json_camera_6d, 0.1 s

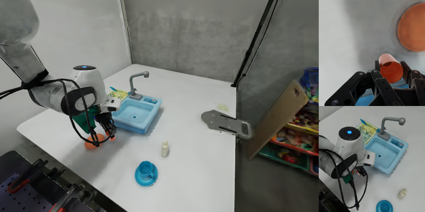R -251 141 613, -2 79 62, -77 -40 50, 41. Camera 564, 0 -78 -63
{"arm": {"position": [-0.251, 0.141, 0.613], "rotation": [-0.640, 0.465, -0.611, -0.768, -0.404, 0.497], "gripper": 0.041}}

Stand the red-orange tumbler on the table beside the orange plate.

{"arm": {"position": [-0.248, 0.148, 0.630], "rotation": [-0.659, 0.470, -0.588, -0.752, -0.409, 0.516], "gripper": 0.001}}
